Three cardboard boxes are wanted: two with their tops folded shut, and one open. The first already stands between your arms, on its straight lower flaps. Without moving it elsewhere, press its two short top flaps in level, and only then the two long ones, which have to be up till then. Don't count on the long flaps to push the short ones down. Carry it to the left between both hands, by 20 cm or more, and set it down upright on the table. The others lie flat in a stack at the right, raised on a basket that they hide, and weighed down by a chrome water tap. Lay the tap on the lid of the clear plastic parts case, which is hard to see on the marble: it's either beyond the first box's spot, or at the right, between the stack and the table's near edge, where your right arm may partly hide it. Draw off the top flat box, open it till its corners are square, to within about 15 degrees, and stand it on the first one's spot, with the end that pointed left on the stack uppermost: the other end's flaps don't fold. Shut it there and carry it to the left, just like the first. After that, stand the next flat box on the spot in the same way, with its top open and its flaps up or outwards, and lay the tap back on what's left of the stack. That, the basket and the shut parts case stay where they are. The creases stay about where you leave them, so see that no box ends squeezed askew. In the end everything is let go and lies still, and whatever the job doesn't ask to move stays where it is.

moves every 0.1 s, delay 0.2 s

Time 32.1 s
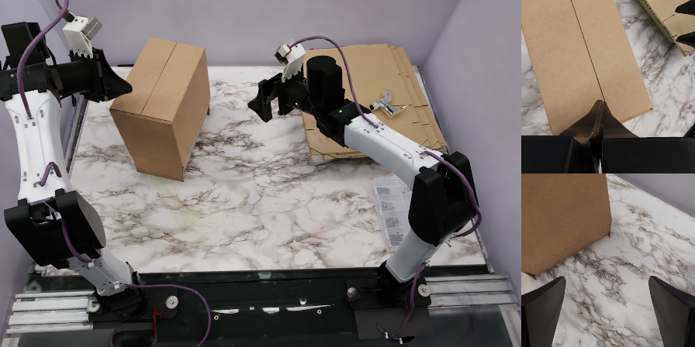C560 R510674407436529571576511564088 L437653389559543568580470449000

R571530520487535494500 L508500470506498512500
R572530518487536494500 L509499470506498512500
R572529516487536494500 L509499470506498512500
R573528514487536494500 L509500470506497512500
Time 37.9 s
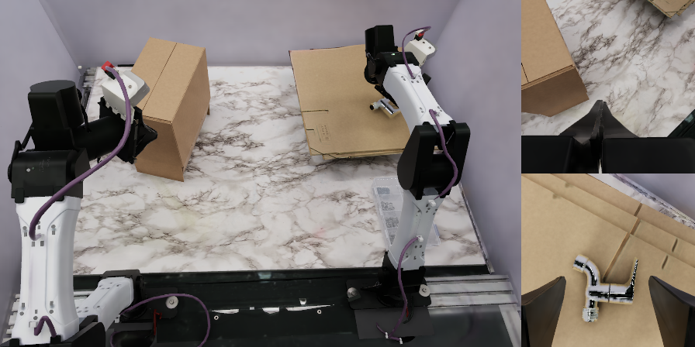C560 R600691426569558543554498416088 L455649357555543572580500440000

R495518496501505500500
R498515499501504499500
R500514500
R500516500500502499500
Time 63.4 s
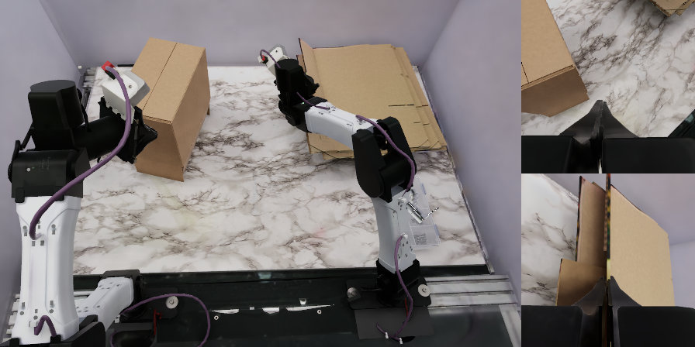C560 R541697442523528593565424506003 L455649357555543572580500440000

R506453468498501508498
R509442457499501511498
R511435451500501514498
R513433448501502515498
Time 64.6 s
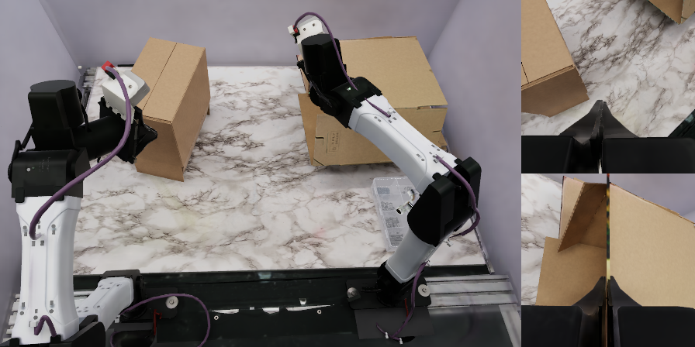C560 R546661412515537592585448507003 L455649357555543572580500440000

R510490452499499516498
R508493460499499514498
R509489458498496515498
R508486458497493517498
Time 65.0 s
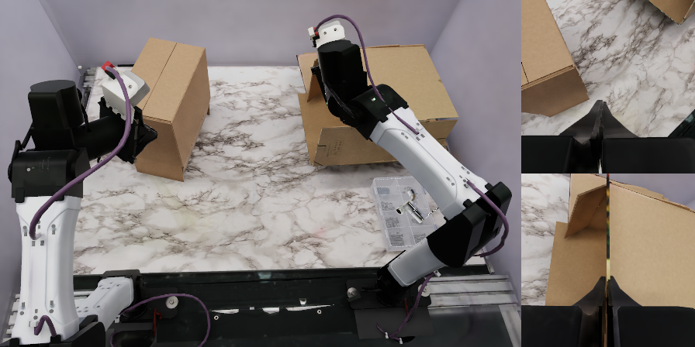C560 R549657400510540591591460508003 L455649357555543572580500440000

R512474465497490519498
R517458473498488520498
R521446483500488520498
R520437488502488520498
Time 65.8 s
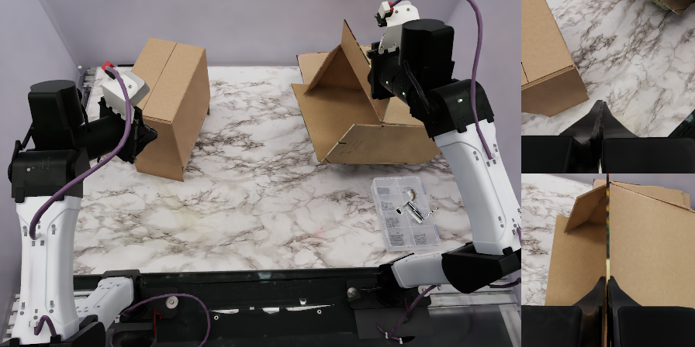C560 R562634387484542589597491521003 L455649357555543572580500440000

R493455479505478509498
R484457472507475508498
R471468463507472505498
R465475459507471503498
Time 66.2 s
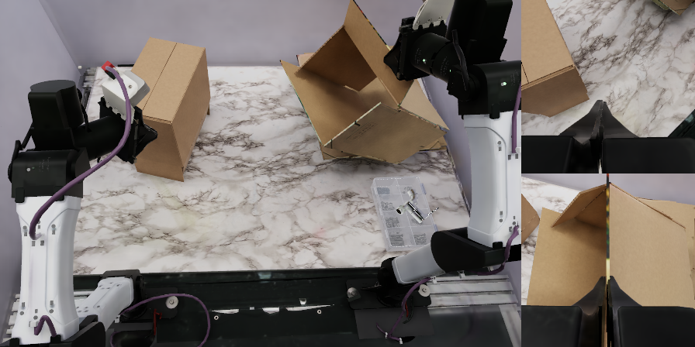C560 R564624386471540587595500532003 L455649357555543572580500440000

R461481458507472502498
R459483456507472502498
R469481461508478502498
R472480459509478503498
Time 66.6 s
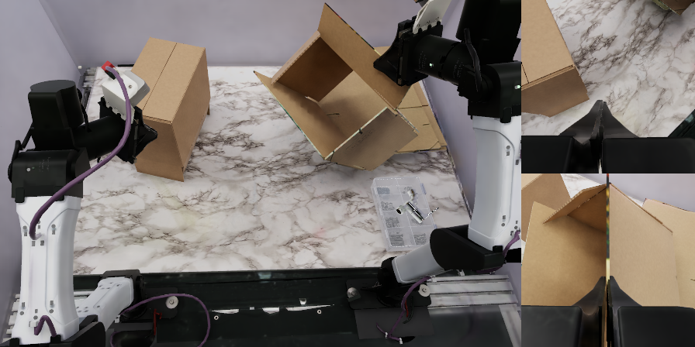C560 R554621377448540575583504556003 L455649357555543572580500440000

R472482457509477503498
R476483463509480503498
R474489460508479502498
R475494460507478502498
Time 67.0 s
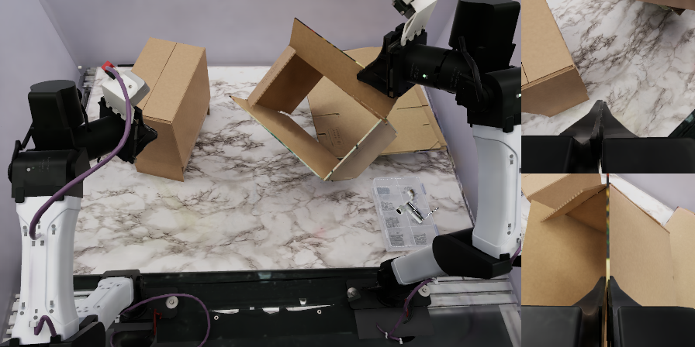C560 R546619368434537565571503571003 L455649357555543572580500440000

R478495465506481501498
R478497462506480502498
R479499460507480502498
R482500463507482502498
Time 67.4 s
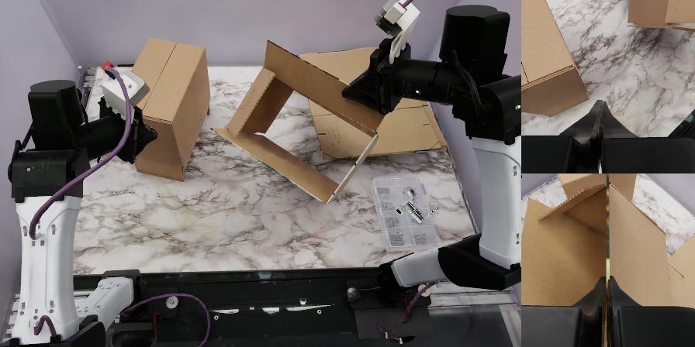C560 R540621360425538554560503580003 L455649357555543572580500440000

R482498461508481503498
R482498462508481503498
R484498468508483503498
R483500466507482504498
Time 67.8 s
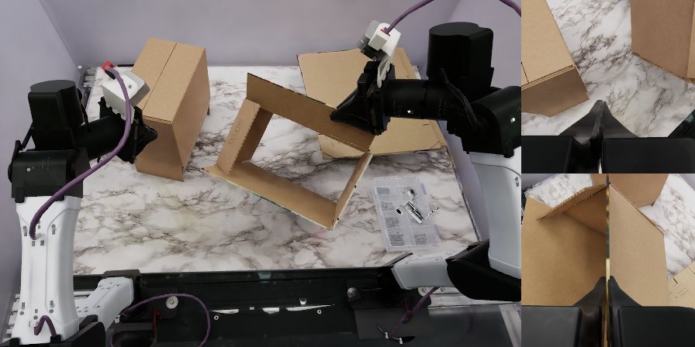C560 R534627349418541539545503589003 L455649357555543572580500440000

R482501465507481504498
R484499468506483504498
R483499465506482505498
R482500465506482505498
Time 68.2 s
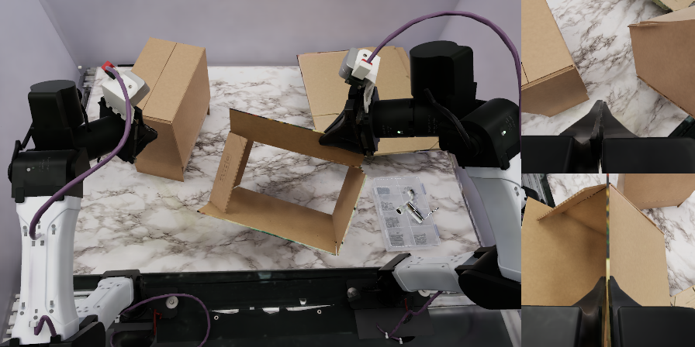C560 R529631341414543527532503595003 L455649357555543572580500440000

R484501468506484505498
R483501467506483505498
R484500470506485506498
R485500473506486506498
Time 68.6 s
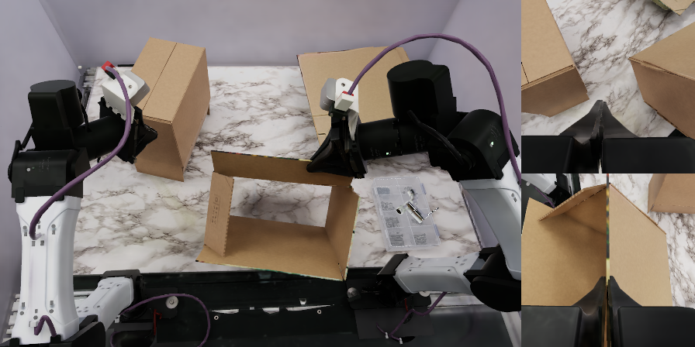C560 R524636329411545510513504599003 L455649357555543572580500440000

R488502479505489506498
R491502486505493506498
R494500491505495506498
R496499494505497506498
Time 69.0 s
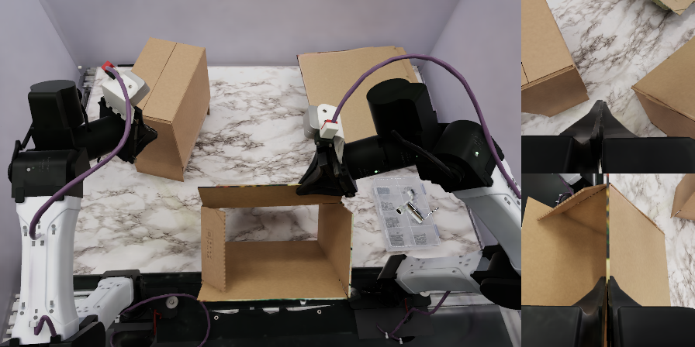C560 R520641322412547499501504600003 L455649357555543572580500440000

R497498497505498506498
R498498498505499506498
R499499497504499505498
R499501498503499504498
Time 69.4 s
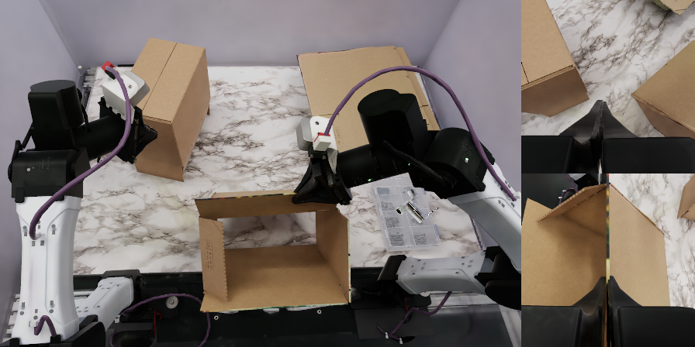C560 R519644320412547496498504600003 L455649357555543572580500440000

R500503497503499503498
R500505497
R501506497502499501498
R502505498
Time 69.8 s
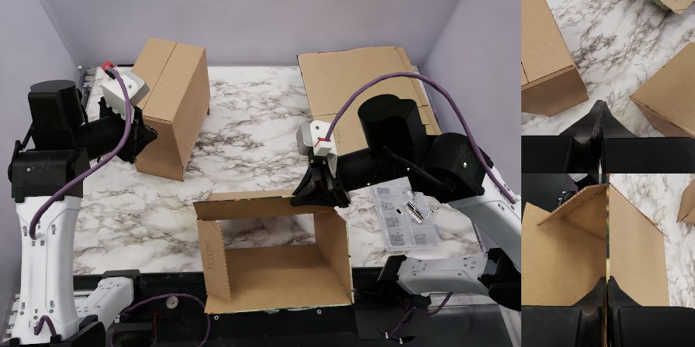C560 R518645319411545496496502600003 L455649357555543572580500440000

R502504500
R502503500
R502503500
R503503500
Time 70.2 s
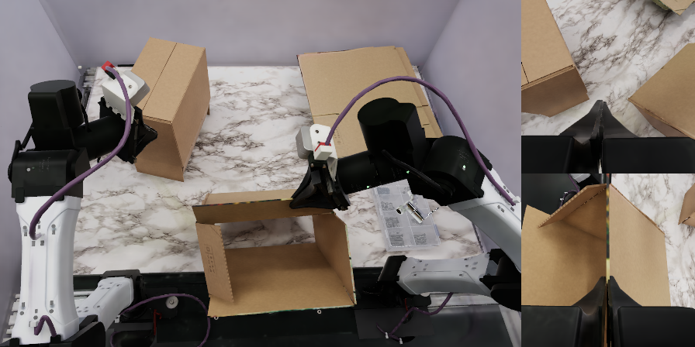C560 R518645318411545495495502600003 L455649357555543572580500440000

R503503500
R503503500
R502503500
R501502501
R501502501
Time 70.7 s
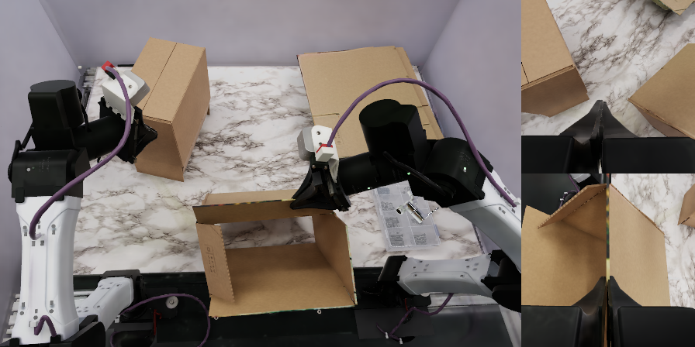C560 R518646318410544495495501600003 L455649357555543572580500440000

R500502501
R500502501
hold
hold
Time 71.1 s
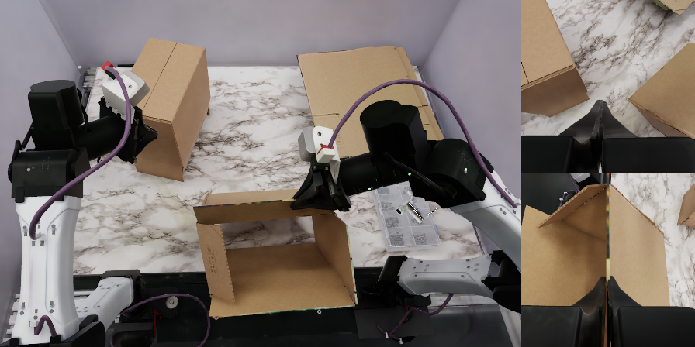C560 R518646318410544496495500600003 L455649358555543572580500440000

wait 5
R501505504500498500498
R501508507500494501498
R503508518500494501498
R506507527499494500498
R506506533499495499497
R505506535497494498498
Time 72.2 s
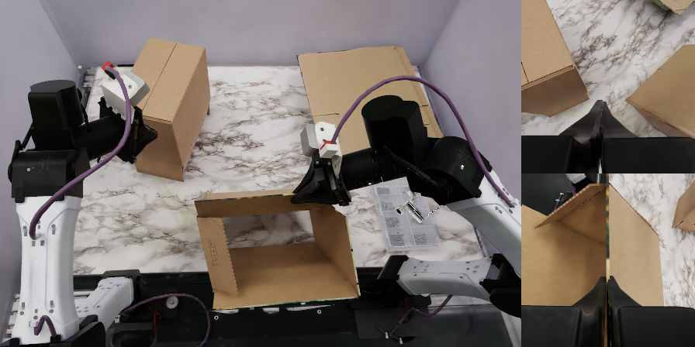C560 R519646323409541496495497600003 L455649357555543572580500440000

R505508534496495497498
R508508533495495497498
R509509530495496497509
R510511529493497497500
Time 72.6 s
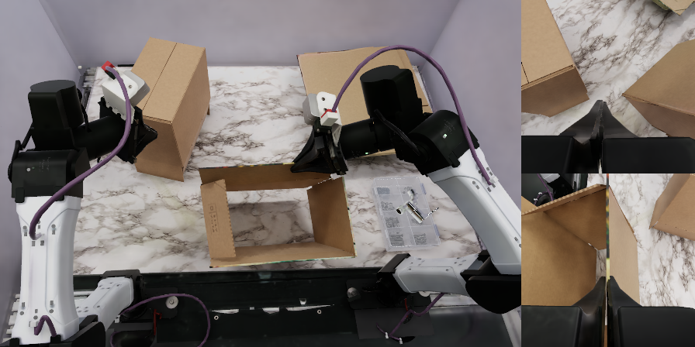C560 R519646339408540499495493600003 L455649357555543572580500440000

R508511526492497497514
R506510525491498498505
R502507523493497500500
R498495522498496505500
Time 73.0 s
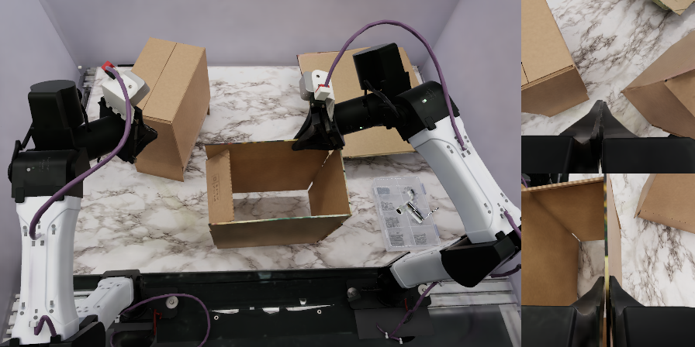C560 R521652353411546499497496600009 L455649357555543572580500440000

R498490508497495506500
R497489505497495506500
R496488504497495507500
R496488505497496507500
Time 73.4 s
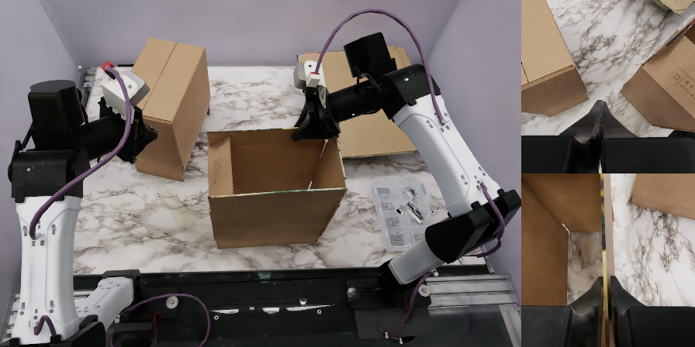C560 R522657363413549499498498600008 L455649358555543572580500440000

R496486502498496507500
R496485501498496507506
R496483501499496508506
R496482503499497508505
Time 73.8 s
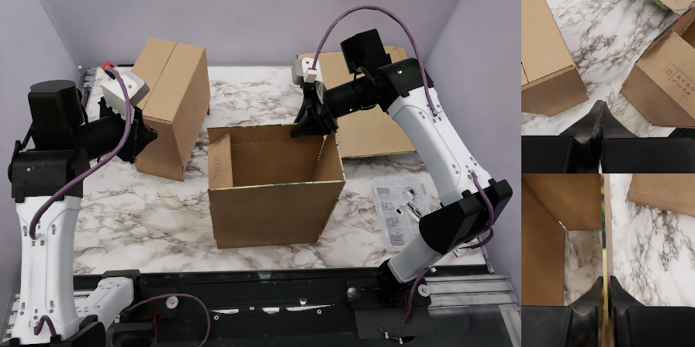C560 R522659366413550498498500600008 L455649358555543572580500440000

R496482504500497508500
R495481504500497508500
R495481505501497508500
R495481502501497509500
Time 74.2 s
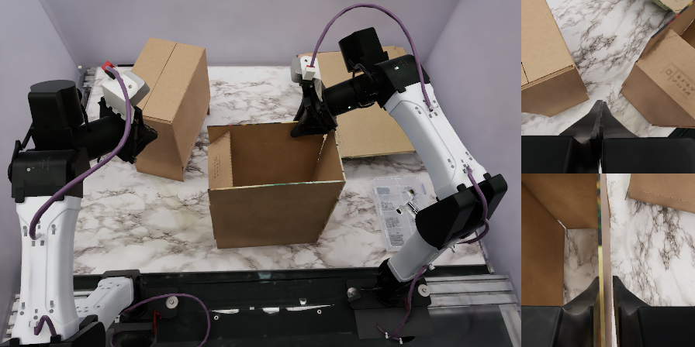C560 R522660368414551498499502600013 L455649358555543572580500440000

R495480500501497509500
R495480498501497509500
R495480498501497509500
R495480498501497509500
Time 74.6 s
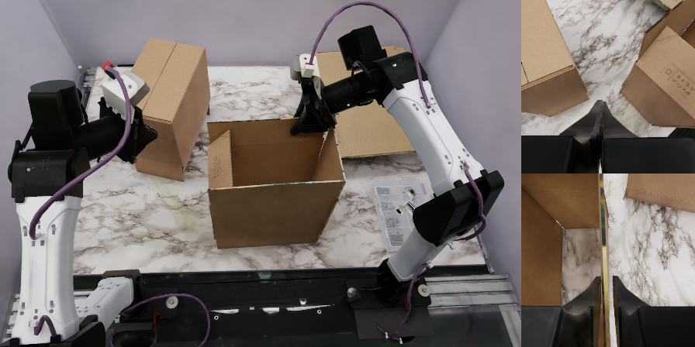C560 R522660370414551498499503600013 L455649358555543572580500440000

R495480498501497509500
R495480498501497508500
R495483497501497507500
R496489497500497505500
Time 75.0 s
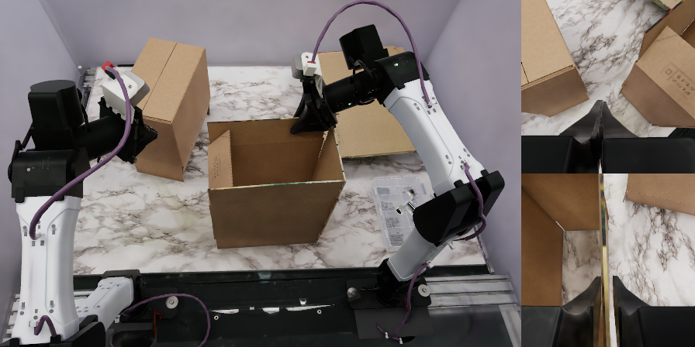C560 R522659370413549498498502600013 L455649358555543572580500440000

R498497498499498503500
hold
hold
R500502500
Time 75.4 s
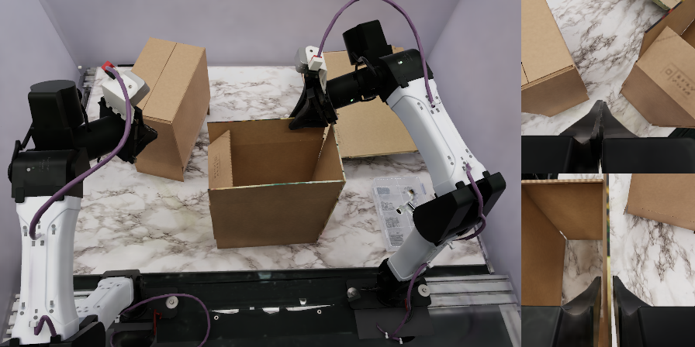C560 R520655369410544496496501600013 L455649358555543572580500440000

R500502500
R500502501
R500502500
R500502500
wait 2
R500496497498500499518
R501491494497499500518
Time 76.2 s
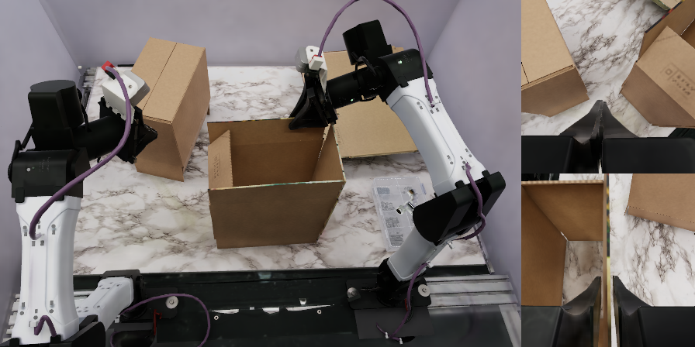C560 R520655369410543495495502600013 L455649358555543572580500440000

R505477495497500504518
R509465496497501508506
R509469496497501508500
R520475494497508505493 L508502498499503501500
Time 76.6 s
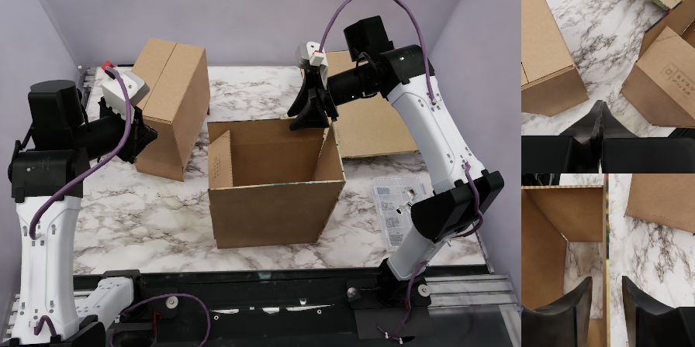C560 R521650370409541496496501600035 L455649358555543572580500440000

R530484490496514502493 L515504496498505502500
R527489489496513500495 L514504497498505502500
R533490483498516498491 L518505495497506502500
R534495481500519496492 L520506495497507503500
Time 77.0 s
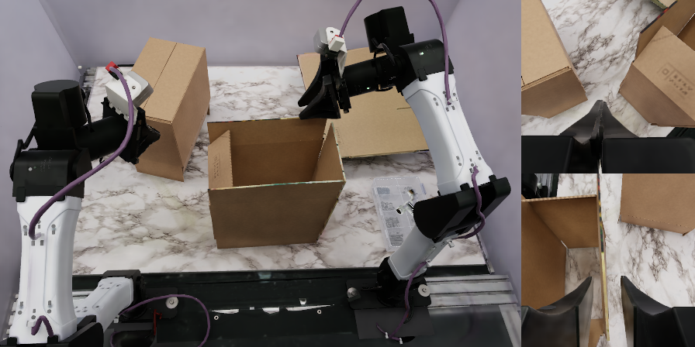C560 R527645371407538502504503600029 L457649357557544570578500437000

R529504487498516495494 L517505495498506502500
R533505487498519494491 L519505494497507502500
R535504487498520494491 L520504494497507503500
R529508491497517494494 L517504494497506502500
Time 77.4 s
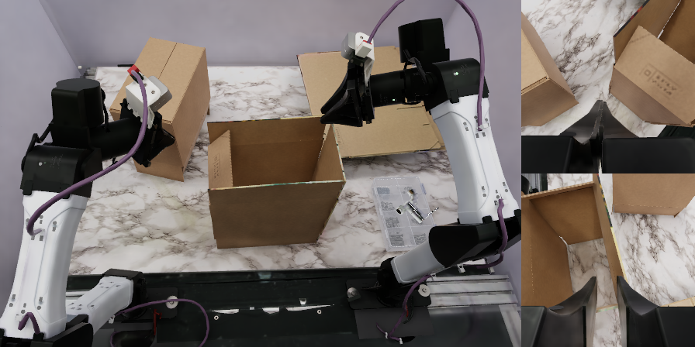C560 R536642365409539516518503598020 L463651356562546564572501430000

R532505490499518495494 L520503494498506502500
R534504489500519495494 L520501494499506502500
R533518491500520495489 L525503494499507502500
R527525493502517496495 L524505497499506501500
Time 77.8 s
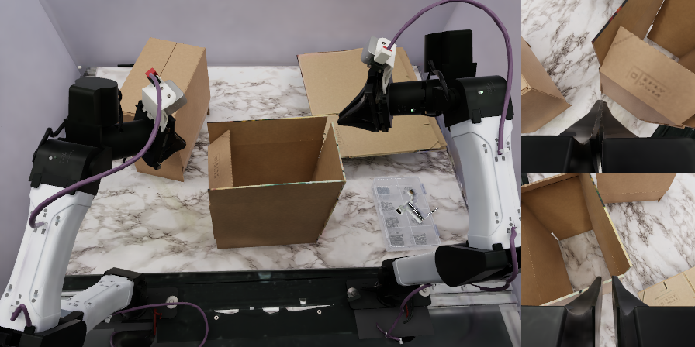C560 R545642362415541532535501594005 L470653353566549557565501424000

R515524496502512497500 L515503501
R508521501501508498500 L509502503
R504518505500505498500 L505504503501499500500
R502520504499503498500 L504505502
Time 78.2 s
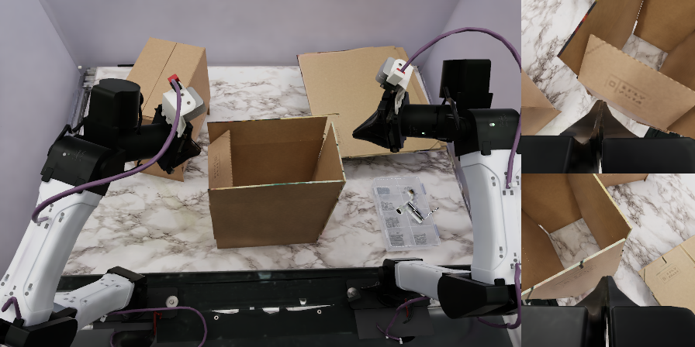C560 R551648358420543542546499589000 L476654352569551551560500420000

R502518502499502498500 L503505501
R501514499 L503503500500500499500
R501512498500502499500 L503503500
R500511498 L503502500
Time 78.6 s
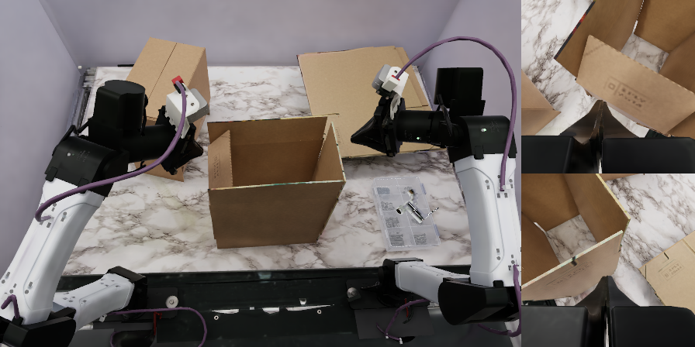C560 R551653359421544542547501588000 L477656352569552551560500420000

R501512498 L504502499
R500512499499502499500 L504501498
R500510499 L503500498
R500507500 L502499499
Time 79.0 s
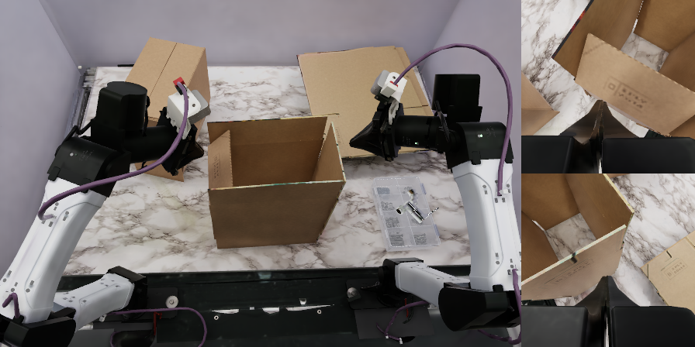C560 R551655358421544542547501588000 L477657352569552551560499420000

R500505500 L501499500
R501505499
R501505499
R501505499
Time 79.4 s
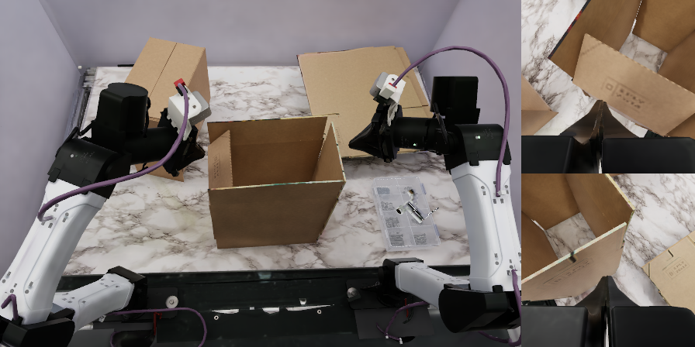C560 R551656358421544542548502588000 L477657352569552551559499420000

R500504499
R500502500
hold
hold
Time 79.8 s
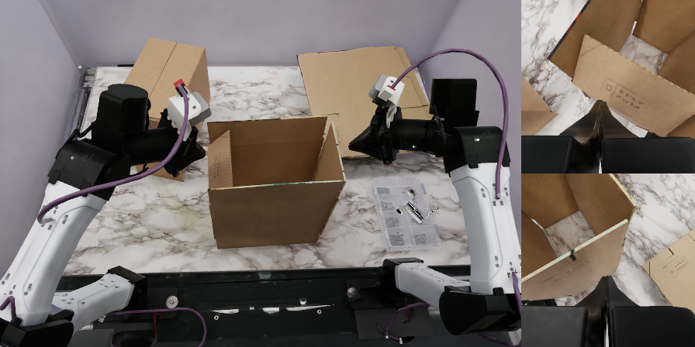C560 R551657358422545543548501588000 L478657352569551551560500420000

hold
hold
hold
R494500504500502500500 L511500504
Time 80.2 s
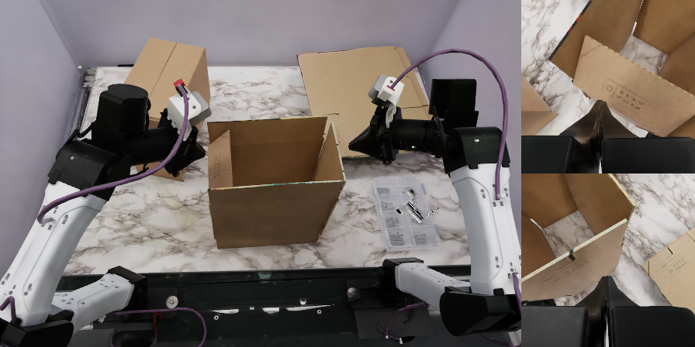C560 R551657358422545543549501587000 L478657352569551552560500420000

R489499508500505500500 L521500509500499501500
R480499507500504499500 L531502509500502502500
R477498506500503498500 L533503509499503502500
R473498504500500497500 L526502508500504502500
R470500503499498495500 L520499505502506501500
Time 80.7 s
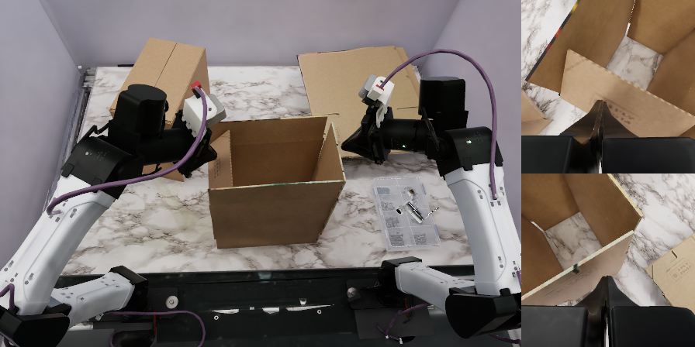C560 R545658358422547542548501588000 L486660352570554547556499417000

R469504505499496494500 L515499505502506501500
R470506506500494495500 L514500505502507501500
R475505506502495496500 L513503504502507501500
R479504506503495497500 L512503504502507501500
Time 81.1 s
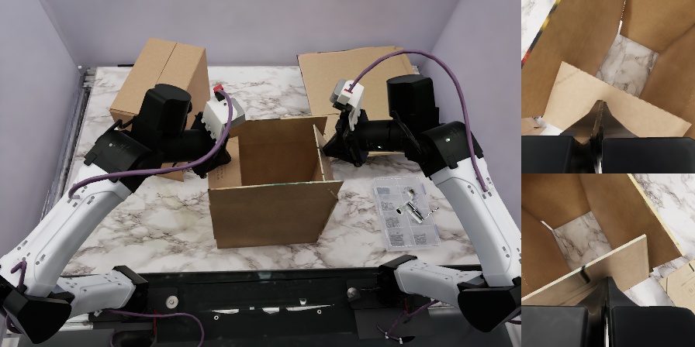C560 R536661356422552535542502591000 L490663352570557543553498415000

R484505505503496498500 L510502502503507500500
R488508505503496498500 L508504502502506500500
R492514500500495497500 L505510497500507501500
R495521494497493496500 L504516492497509503500
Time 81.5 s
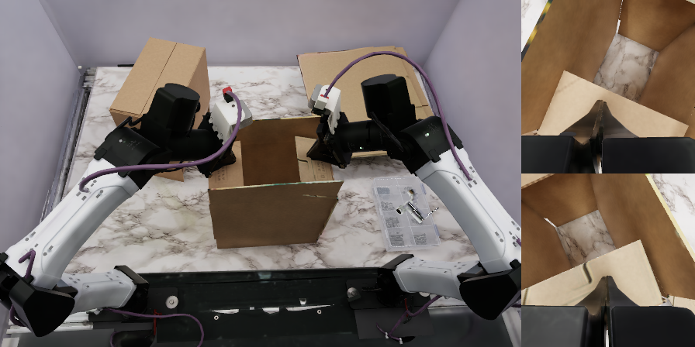C560 R530664356422555530537501593000 L493665353571557540550500413000

R512503487496492496500 L489500484494510502500
R528483480496491498500 L474481478493510500500
R539471478499493501500 L462471482490505496500
R543466479502495505500 L457465489489500491500
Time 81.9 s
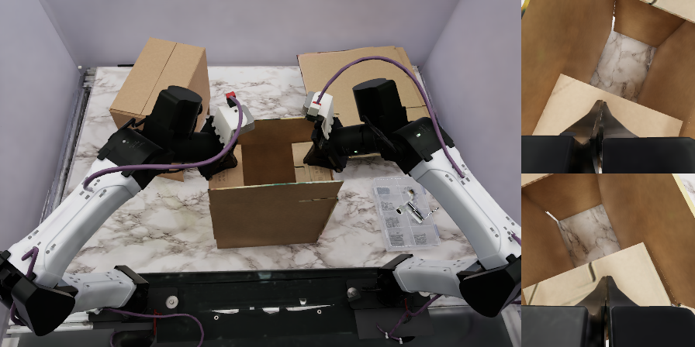C560 R530668354423559525533503594000 L493667352572559535545498411000

R534475477502494505500 L466475489489500490500
R531480474502496505500 L470484495486497489500
R528481475503498505500 L473487502486495487500
R521484478502498505500 L479489504488496489500
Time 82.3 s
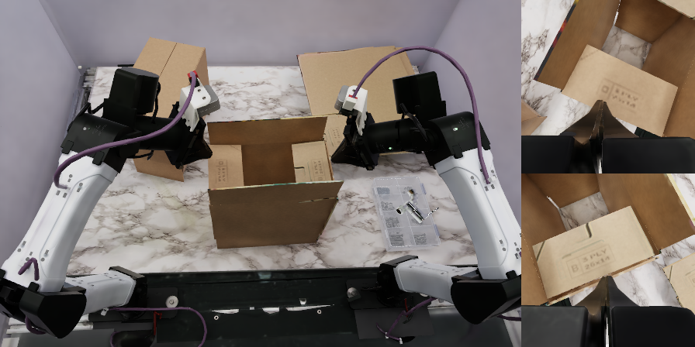C560 R545661352423557527535503594000 L479658353575556535550487414000

R514486474502499505500 L485493516487494489500
R506487471502500505500 L494495523486494488500
R503489474501501504500 L497495522488494488500
R502491470500501504500 L496496530486491487500
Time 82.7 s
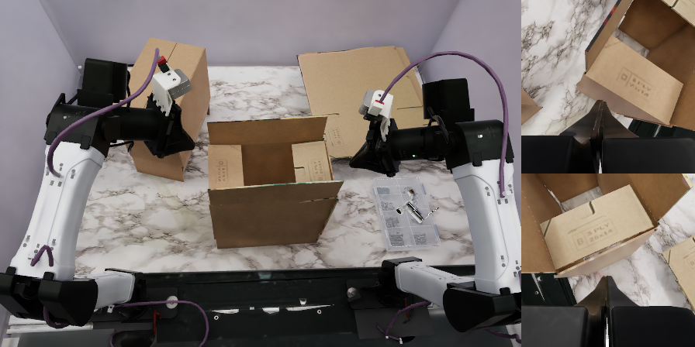C560 R551659348423556531538502592000 L472657358576554537556475421000

R500497467497502504500 L498494535486490486500
R500501473495502504500 L500492529489493488500
R501501471495504504500 L499494534488492487500
R502500471495506503500 L498494536487491486500
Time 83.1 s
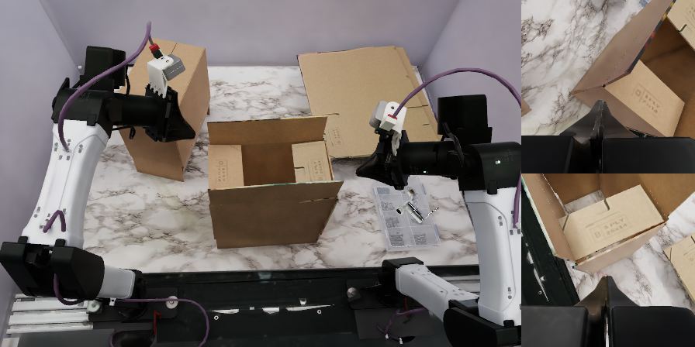C560 R552656340422552535540498592000 L471659367577553537561459432000

R501501476495505503500 L498491529491493487500
R501501481496508502500 L499494533490492488500
R500501485496511502500 L500495533490492488500
R494498493499513503500 L504493529493494490500
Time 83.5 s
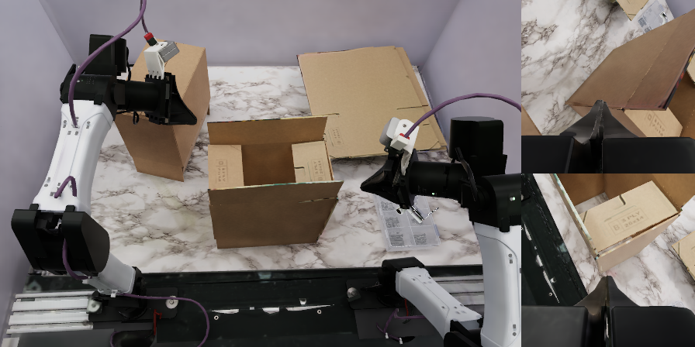C560 R553654332422549540545498589000 L470661378578551538563446444000

R489492502502514504500 L506494523496495493500
R480490513503513505500 L512492513499497495500
R474489521503514506500 L517489508501498497500
R466489522503513506500 L523491506
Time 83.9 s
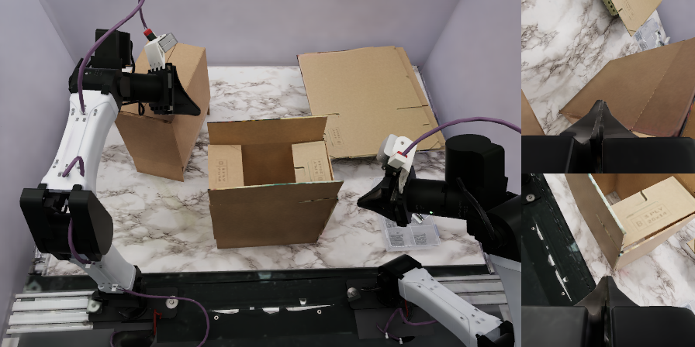C560 R550655324422548539544499590000 L471663386578549539562437453000

R461488519503511507500 L527494503500498499500
R456489517502508506500 L526495503
R466491517502508505500 L518497503500497500500
R465493514502503504500 L517498496499498501500
